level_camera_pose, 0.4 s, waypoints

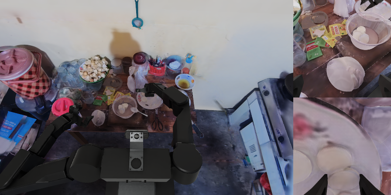R 24 1189 759, -17 90 41, -7 -42 90, 41. L -359 991 474, 49 57 66, 80 0 -60, 99. Camera 1219, 1 86 51, 100 -1 0
R506797440483590541493458590041 L410748369549557566580500440099

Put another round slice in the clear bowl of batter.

R488769419483595524495475597038
